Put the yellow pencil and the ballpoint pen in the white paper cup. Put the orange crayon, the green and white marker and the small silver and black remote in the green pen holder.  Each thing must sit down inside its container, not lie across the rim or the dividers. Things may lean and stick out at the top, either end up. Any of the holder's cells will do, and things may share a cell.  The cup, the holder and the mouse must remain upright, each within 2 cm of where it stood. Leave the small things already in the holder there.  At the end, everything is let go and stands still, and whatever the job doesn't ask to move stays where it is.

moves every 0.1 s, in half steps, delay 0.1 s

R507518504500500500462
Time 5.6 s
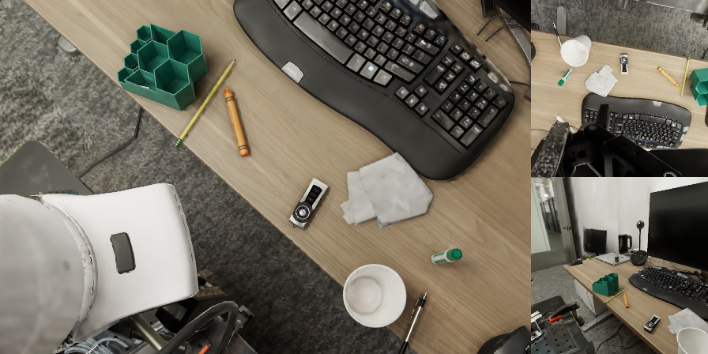C579 R483637260520597513416510553088e383583168

R514534508500500500462
R523560515500500500465
R531582517500500500475
R531584515500500500485
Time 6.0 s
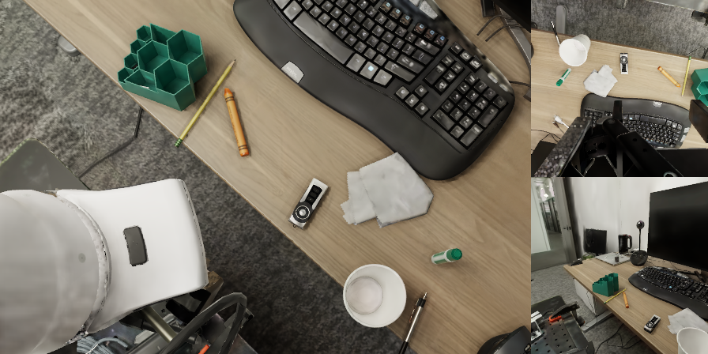C579 R485642261520597513416510553061e385582169

R534588514500500500494
R536588512
R538590513
R533572507
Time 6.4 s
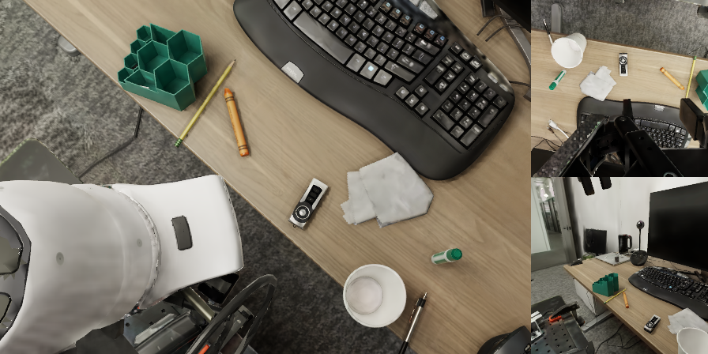C579 R488653264519597514416509553049e388579173

R533574507501498498500
R535576508
R537586508502498499500
R532572505
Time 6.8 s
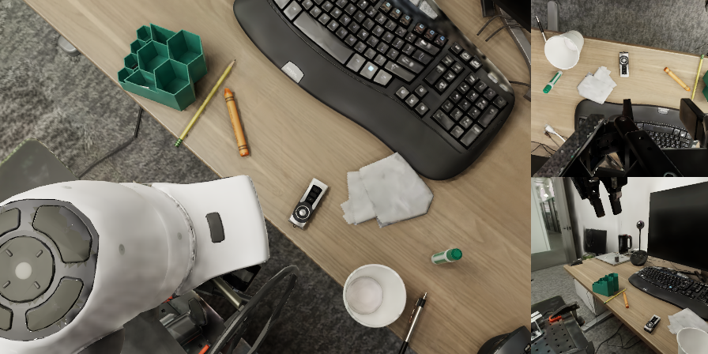C579 R493665267519597515416508554049e395576178

R531576507
R533578509500496500500
R534586512
R528574510
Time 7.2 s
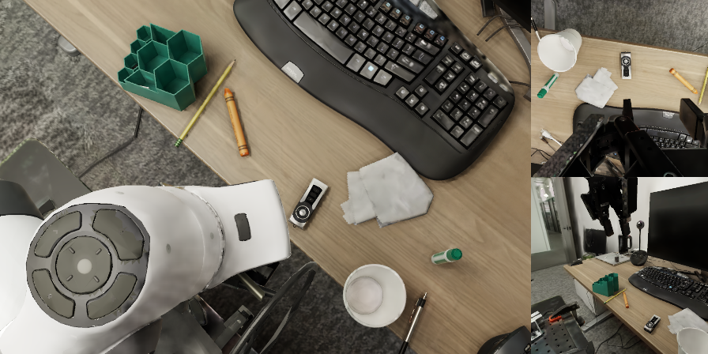C579 R497675269519597515416508554049e400573184

R528578512501496502500
R529580514503494503500
R531586517503494503500
R525572513
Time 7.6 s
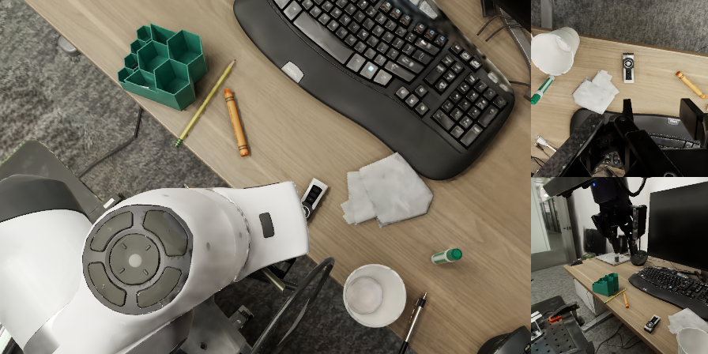C579 R501686270518597516416507554049e409572191

R527576516
R528578518504496501500
R533586522
R530572519
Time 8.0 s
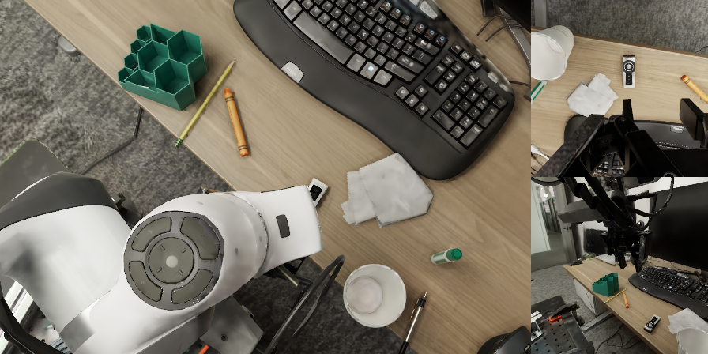C579 R504699272517597517415505553049e419572201

R532576517
R536578520502496501500
R538586521
R534572518
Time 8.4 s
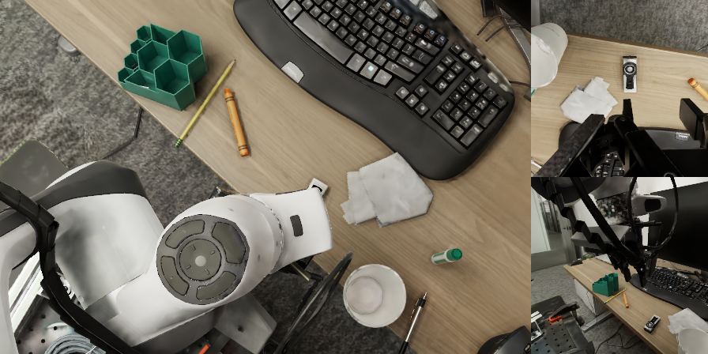C579 R507709274516597519415504553049e427573209

R534578518500496500500
R533582522
R535590522502496501500
R533576516
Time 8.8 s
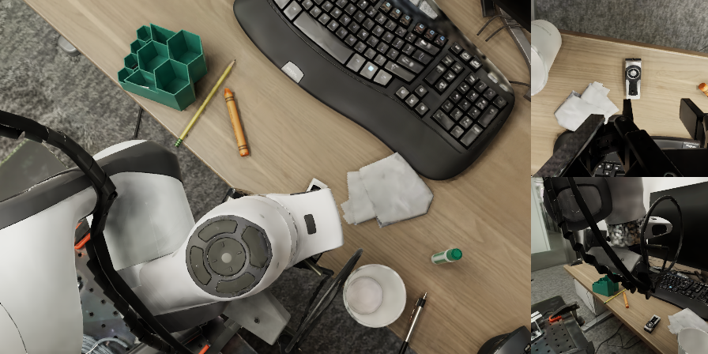C579 R511720276515597520415503552049e435577220

R536580514502496501500
R536582514
R533582516504496501500
R531576515
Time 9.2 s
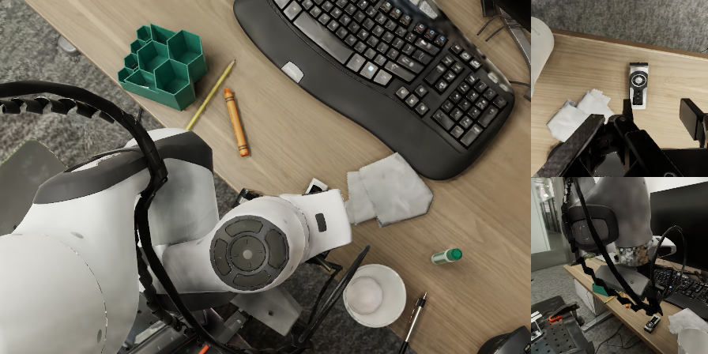C579 R514732278514597520414502552049e444584227

R525568513
R521556512
R516546511
R514536510
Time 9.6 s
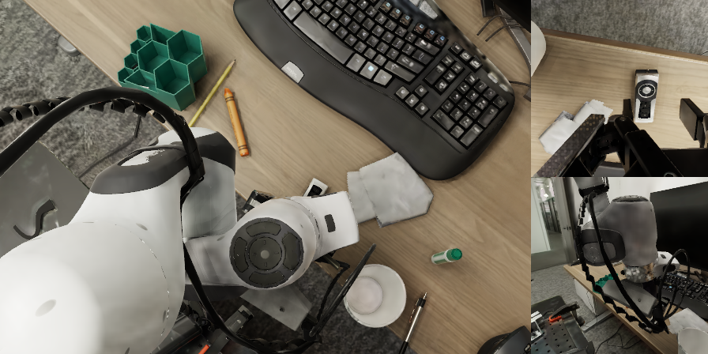C579 R517743280513597521414501551049e455591231

R512528508
R511522505
R510520503504498501500
R508520502
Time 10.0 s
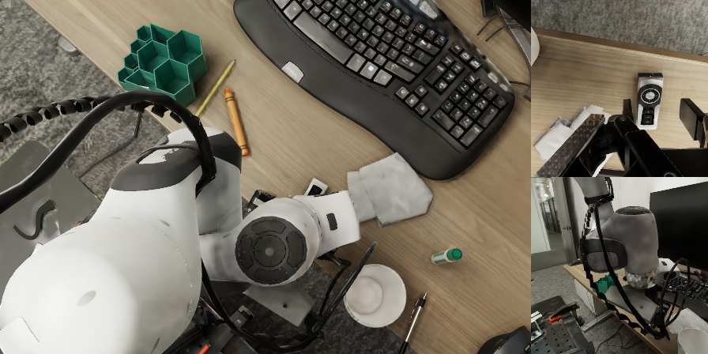C579 R518748281513597521414501551049e459595232

R508520502
R508516500
R506510502
R506506502
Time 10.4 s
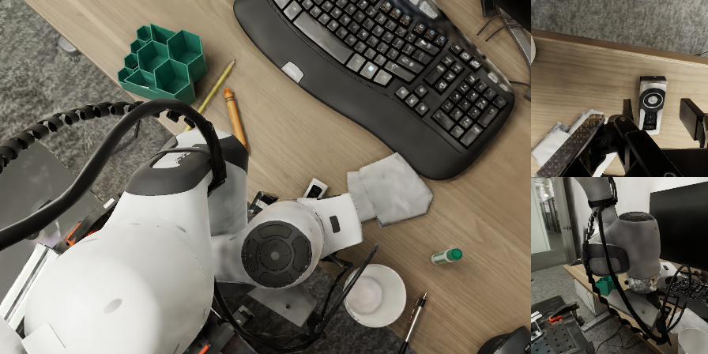C579 R519750281512597522414499551049e461597231

R504502501
hold
hold
hold
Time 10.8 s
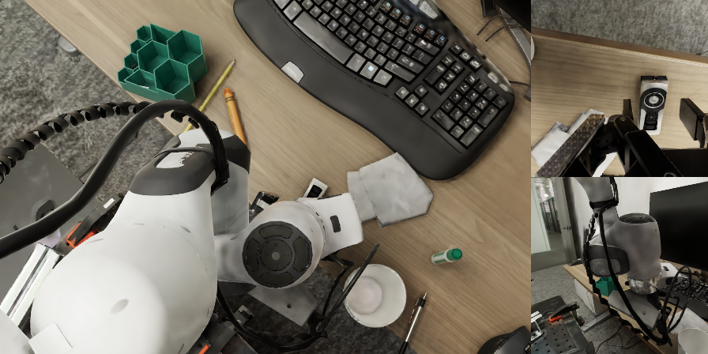C579 R519751281513597522414500551049e462598231

hold
hold
hold
hold
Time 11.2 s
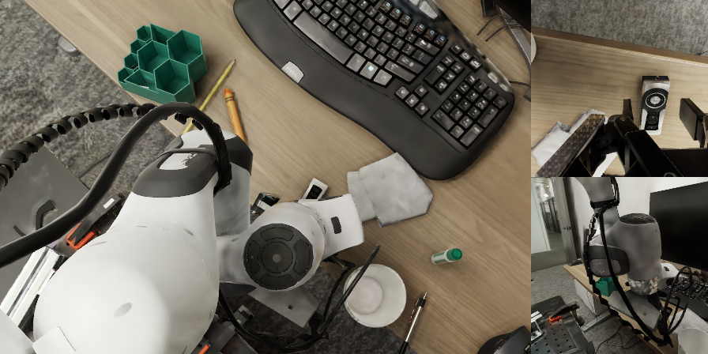C579 R519751281513597523414500550049e462598231

R499506502
R499512504501502498500
R498516506
R499520504
R501520502
R504520501
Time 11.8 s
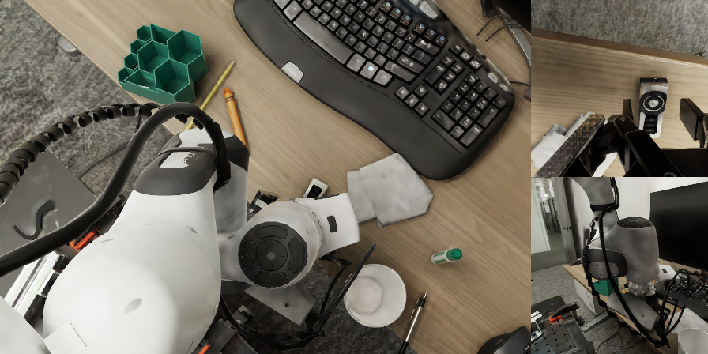C579 R519752281514596523414500551049e463599231

R504518501
R504520501
R502518501
R502518501
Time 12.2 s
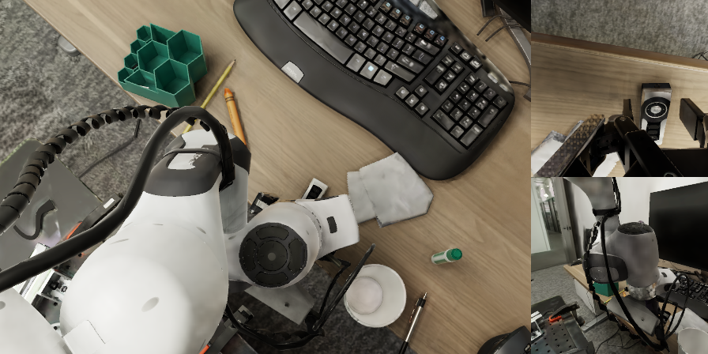C579 R519755281514596523414500551049e466602232

R502516501
R502516501
R501514502
R501514502
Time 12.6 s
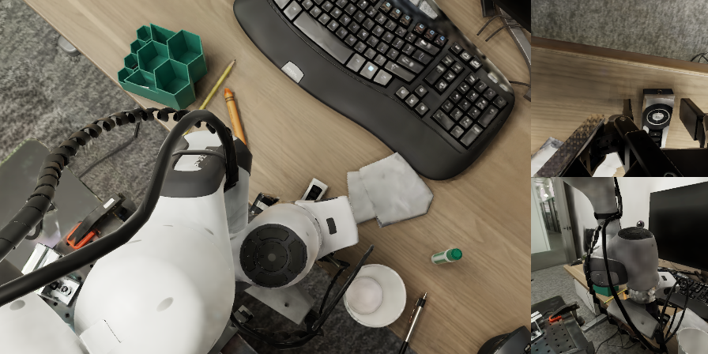C579 R519758281514596523414500551049e467603232

R502514501
R502516501
R502516501
R502516501
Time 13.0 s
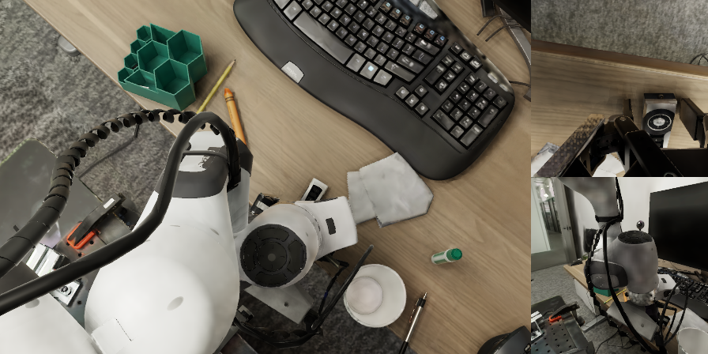C579 R519760282514596523414500552050e469605232

R502516501
R500520500
R500524500
R500500500
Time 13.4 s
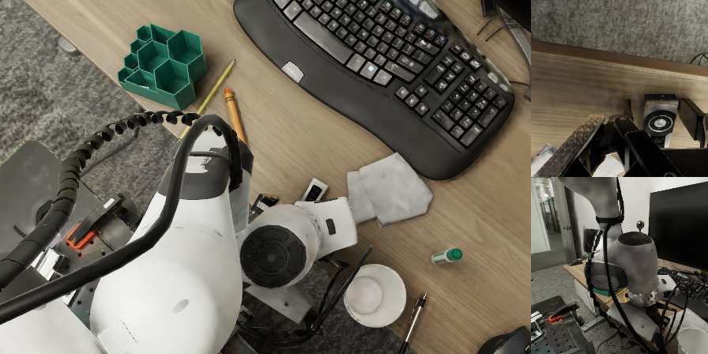C579 R519760282514596523414500552050e469606232

R500500500500500500500
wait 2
R493498504
R485498508
R488498507500500500460
R491498502500500500460
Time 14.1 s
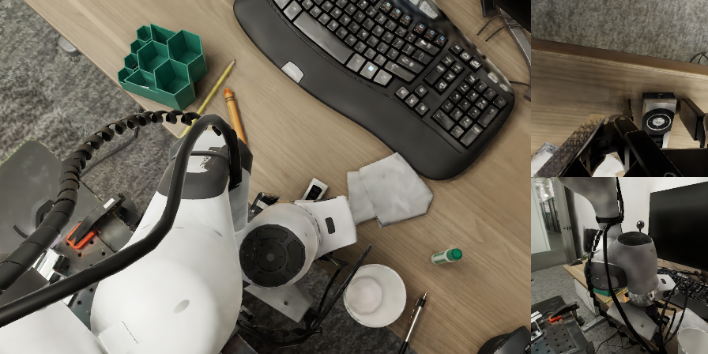C579 R519760282514596523414500552050e469606232

R495498496500502500460
R494498492498502501463
R490482493498502501472
R485466496498502501472
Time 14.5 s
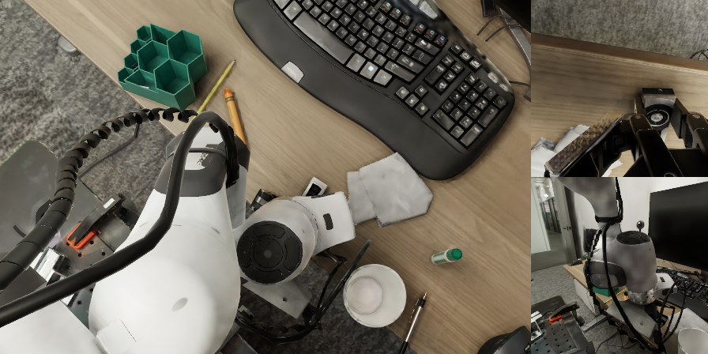C579 R519759284514596524414500551028e469606232

R475436501495508509472
R465408507491512516490
R452386516488522528490
R442370527486528534490
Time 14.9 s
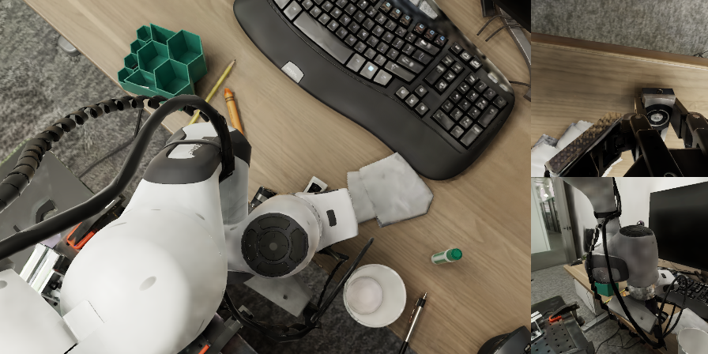C579 R518755284511597521415498553028e463601235

R433368533485532539490
R430378528482536541490
R431392524480538542490
R435402525478538542490
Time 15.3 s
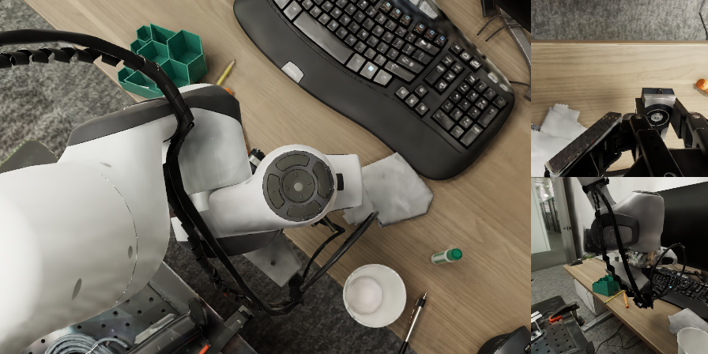C579 R510738292496599515425487564028e447591239

R435410532478536542490
R435414538478536542490
R434422544476536541490
R433426546476536541490
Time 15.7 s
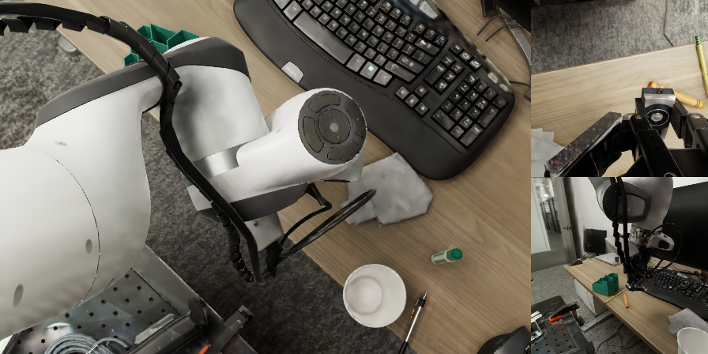C579 R500726299476597510440478577028e442588237

R433434548475534539490
R433444552475534539490
R449464542479526529490
R450472546479526529490
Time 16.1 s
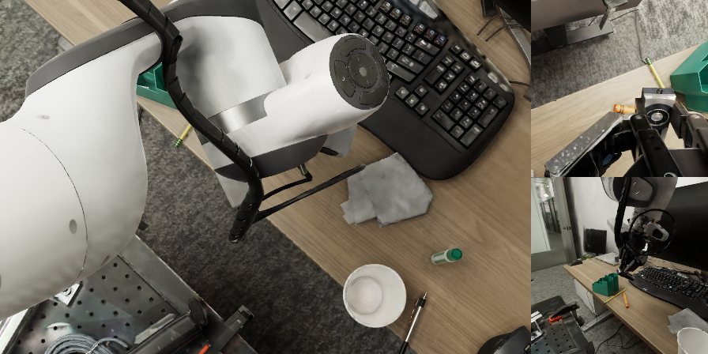C579 R490716306459591506457475587028e442588238

R444476551478528533490
R453480543482524528490
R451482551481526530490
R446482553478528533490
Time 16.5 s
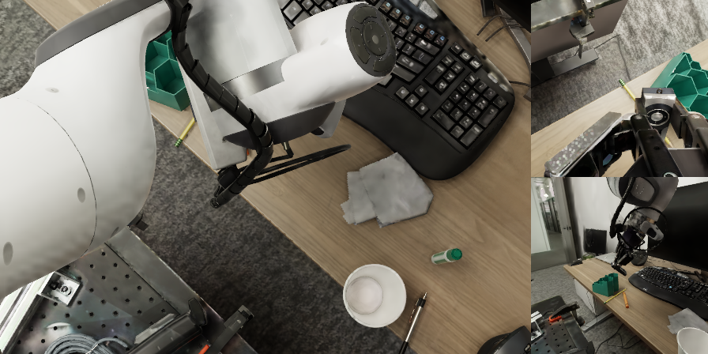C579 R484713313449586506468475591028e443591241

R455484543480524528490
R453486549479524529490
R447488556478528533490
R454488545481524530490
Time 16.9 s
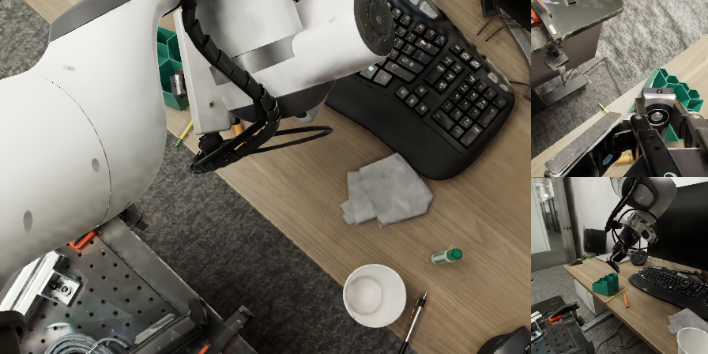C579 R475712322437577508483477596028e445595246

R453496549479524531490
R448500554478526533490
R457500544479522529490
R454508547479524531490
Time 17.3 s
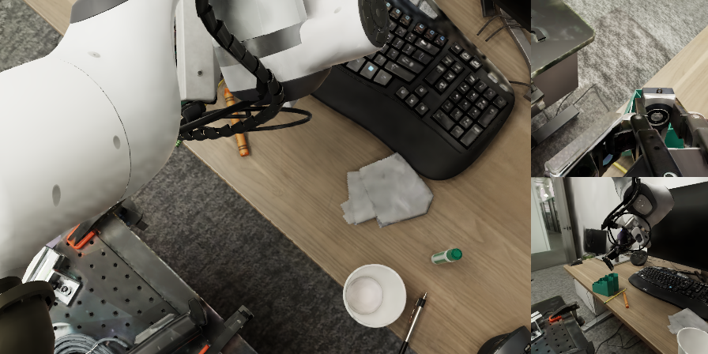C579 R468711330428568511498481598028e448600249

R450514552476526535490
R459512543479522529490
R464524540479520529490
R467528534479520529490
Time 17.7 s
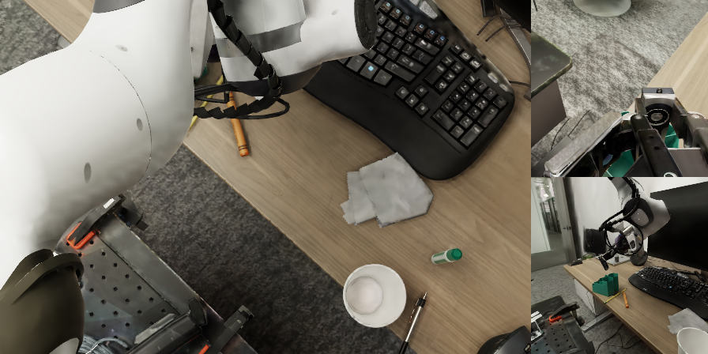C579 R461714338421558516510487599028e450606253

R470528533479520529490
R479522523483514524490
R486522515484510518490
R492518508485508517490
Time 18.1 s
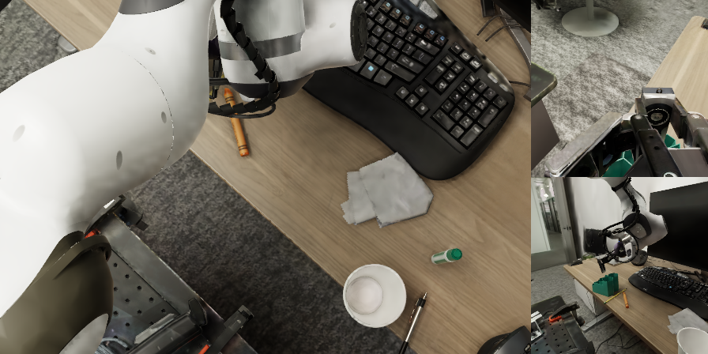C579 R458719343416551520519492598028e453612256

R495516505486508515490
R495514503486506513490
R494512500487504511490
R492510500487504511490
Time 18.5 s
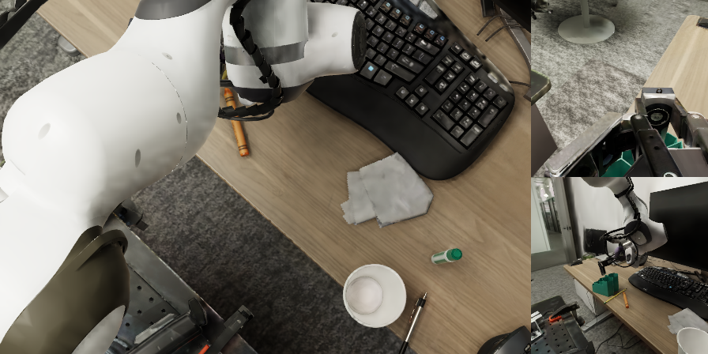C579 R457724345415547523523495597028e455616258

R492510500489504511490
R492510500489504511490
R494506498489504511490
R495500496489502509490
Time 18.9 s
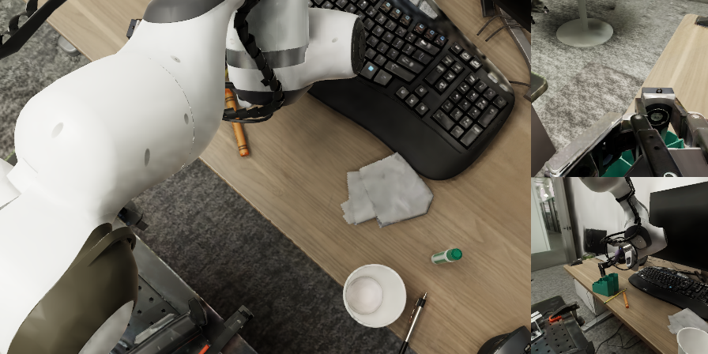C579 R457726345414546523525497597028e456618258

R495494496490502507490
R493492496490502507490
R493490496488500507490
R491490493488500507490
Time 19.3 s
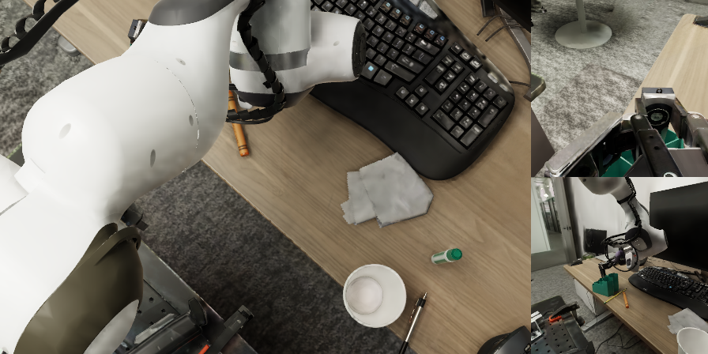C579 R457727346414545524526497597028e456620259

R495494495490500506490
R498498493493500502490
R500502494
R500504494
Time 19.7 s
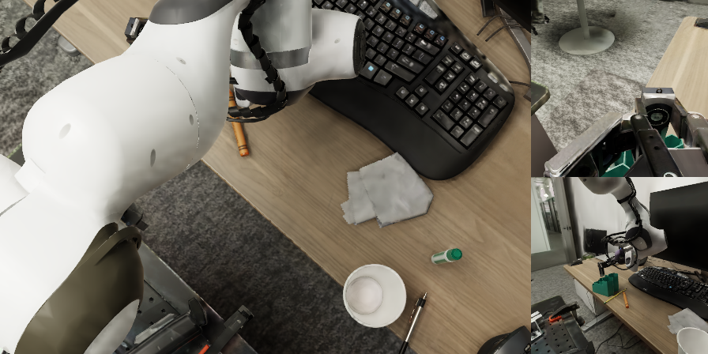C579 R456726346413543523526502596028e457620259

R502502494
R502502494
R501502496
hold
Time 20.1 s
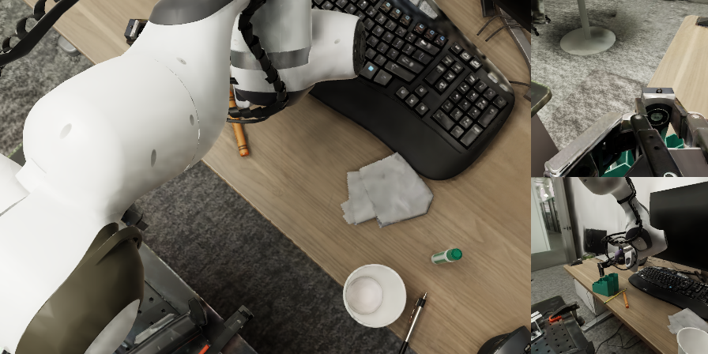C579 R456726345413543523526503596028e457620259

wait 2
R502504499
R503510497
R505514497
R504518499
R504522501
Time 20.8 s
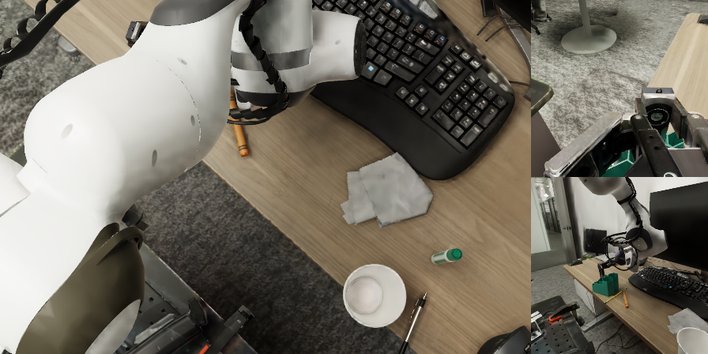C579 R456727345413544522526503596028e457621259

R506524502
R505520504
R505520504
R505522504
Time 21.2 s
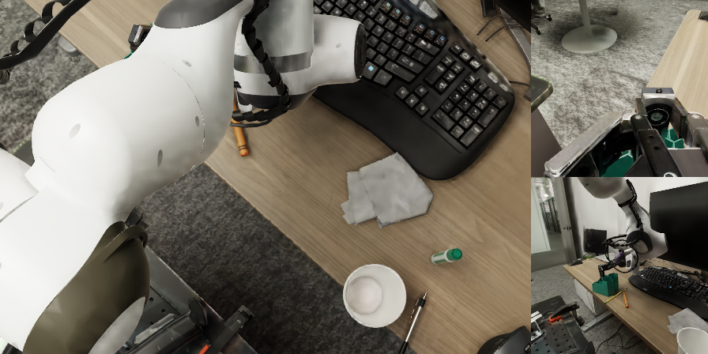C579 R457729344413543522526504596028e457622259

R505518504
R505520504
R505522504
R503518503
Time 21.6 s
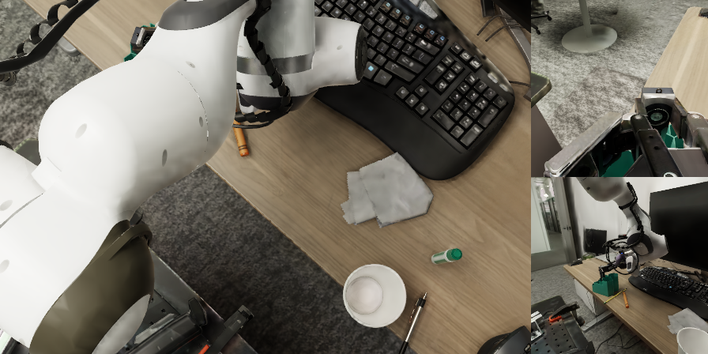C579 R457731344413543522526504596028e458624260

R504520501
R504522501
R505518504
R505520504505498497490
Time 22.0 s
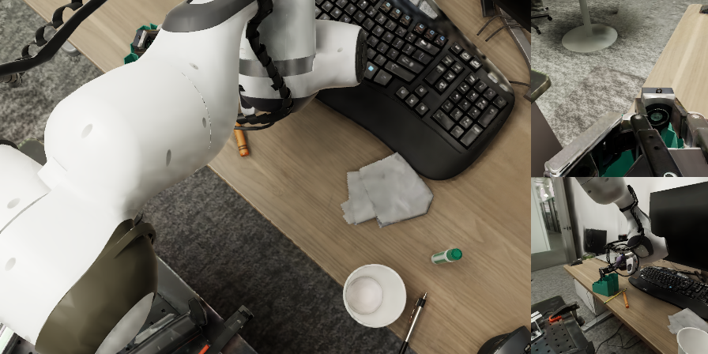C579 R458733344413543522526505596028e458626260

R505522504505498497490
R503520503505498497490
R503516503507498498516
R503512503507500498516
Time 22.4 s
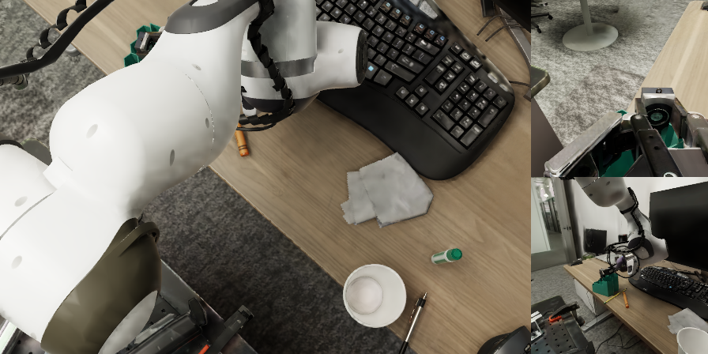C579 R458735344413544521526505596028e459627260

R503508503507500498516
R501506502507500498509
R501506504507500498500
R501506504
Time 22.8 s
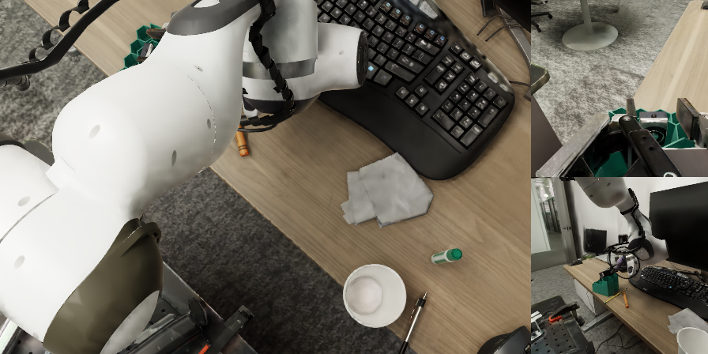C579 R458736344413544521526504597044e459628260

R499506504
R499504504
R499502504
hold
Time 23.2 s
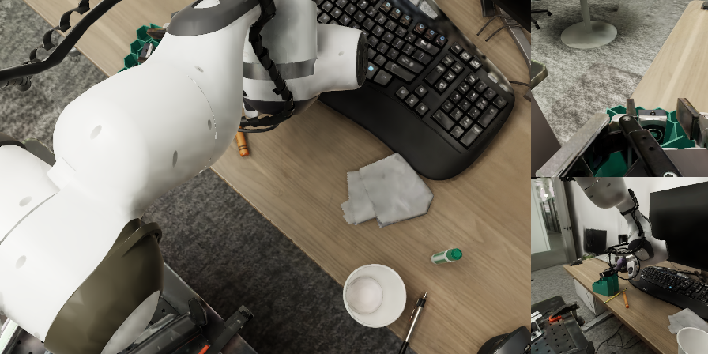C579 R458737344413544522525502597044e459628260

hold
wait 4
R507484498
R518468495
R541458480
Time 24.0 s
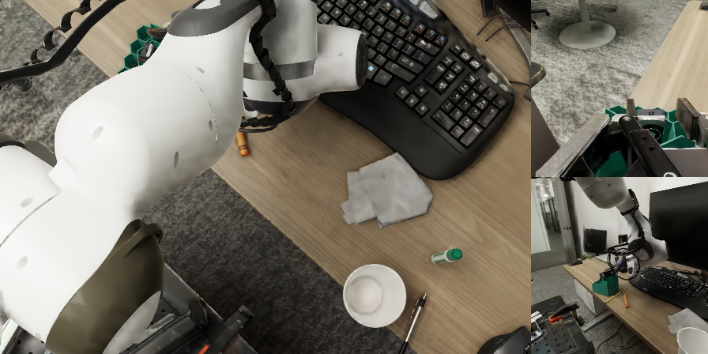C579 R459737345413544522526502597044e459628260

R562448465
R564448458
R570456445497490497500
R571464439498484493500
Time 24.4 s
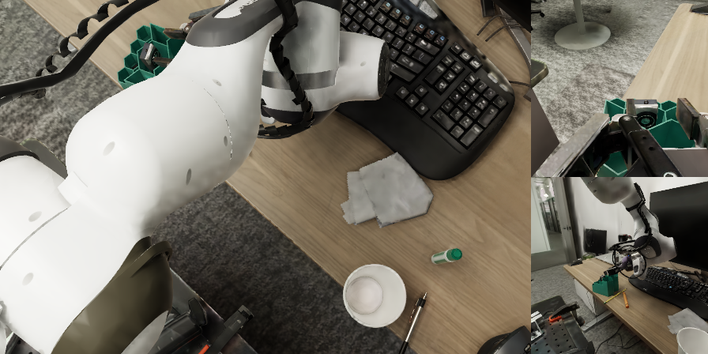C579 R467732342414544525528500596044e462627257

R574468436499480489500
R556476449498482491500
R558476448499478487500
R562478443500474484500
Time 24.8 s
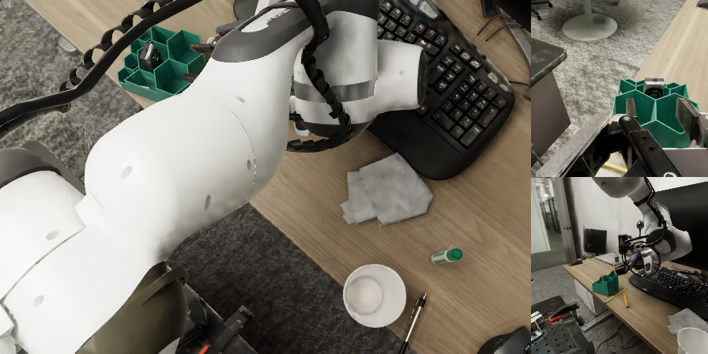C579 R477729335414547522524498597044e465626254

R572478437501468482500
R558480448500474485500
R563482447500474484500
R568486442501472482500
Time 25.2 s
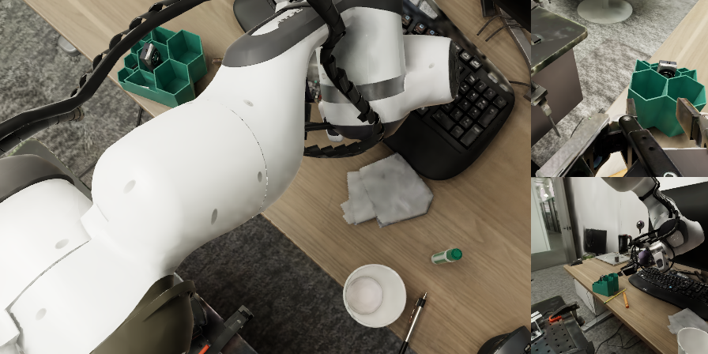C579 R486726328417554514513495599044e467626253

R576486436502468480500
R563488447500474485500
R565488447500474485500
R570490443500472484500
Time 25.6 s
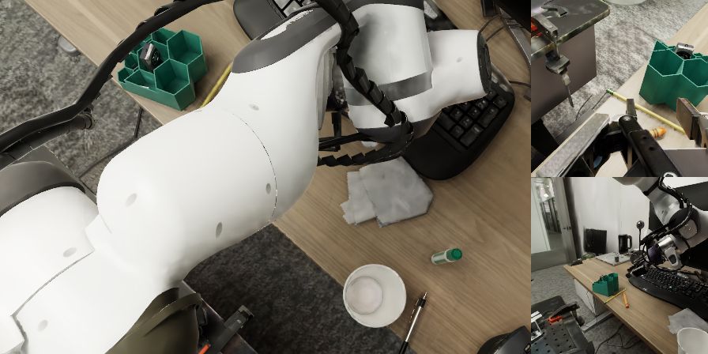C579 R496725321421561507502491600044e468626251

R578492437499468481500
R563492447498472485500
R565492447499472483500
R570494445499472483500
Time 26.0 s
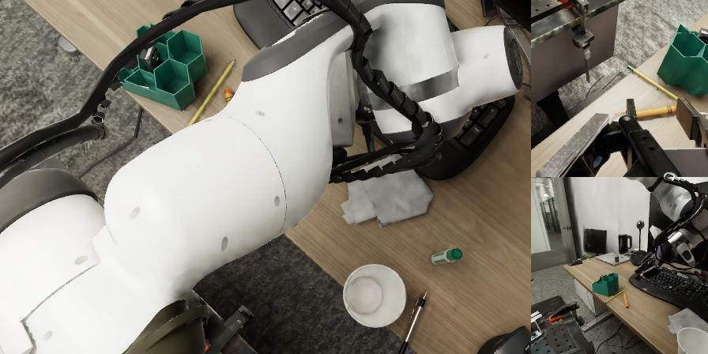C579 R505723314425567501492489599044e470627250

R577492439500470479500
R564492449498474485500
R567492446499474483500
R572492443499472483500
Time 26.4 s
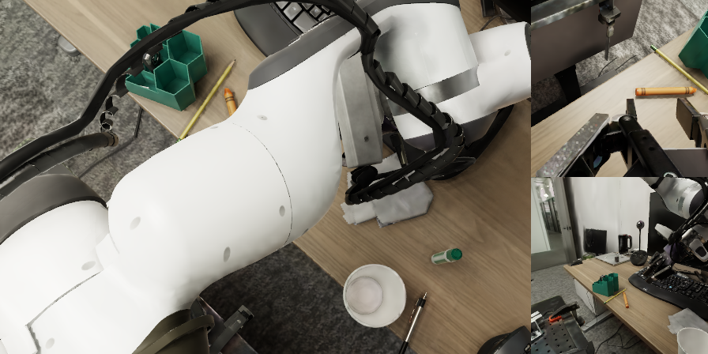C579 R516723307433574495479488597044e471627248

R580492437500470479500
R566492450499476483500
R570494451499476481500
R575494448500474479500
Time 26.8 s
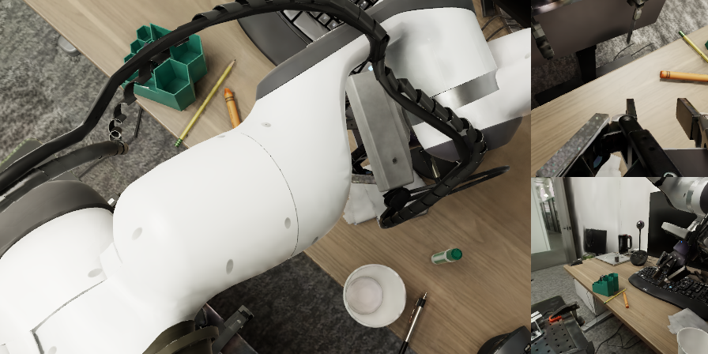C579 R524722300439579489468488594044e472627247

R585494443500470477500
R567492454499476481500
R569488453501476482500
R575488448502474480500
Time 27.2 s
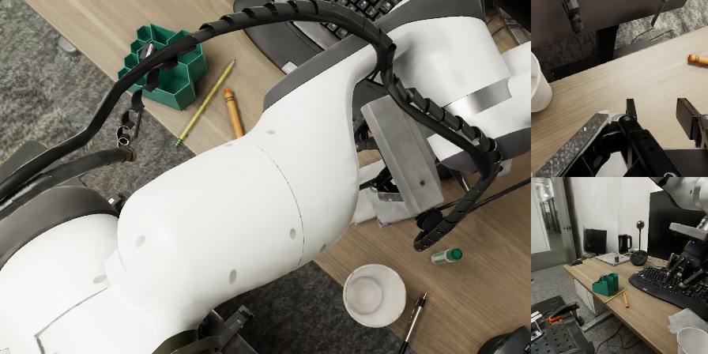C579 R535722292448584485456489589044e473627246

R583486442502472478500
R565484452501478482500
R564482449501478482500
R565484446499474481500
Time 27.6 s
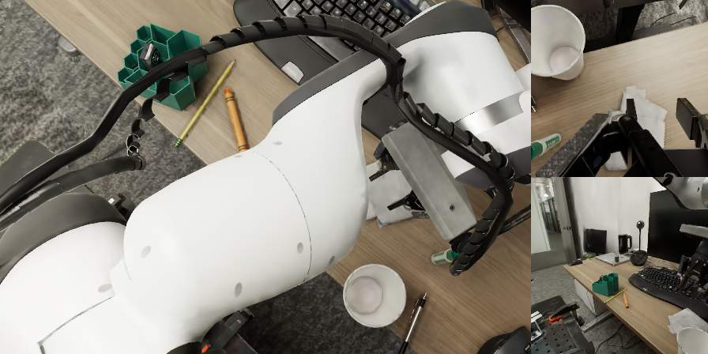C579 R545723287457589483447491584044e474627244

R574486438500472479500
R556486449499476483500
R556488447500480485500
R557490445499482487500
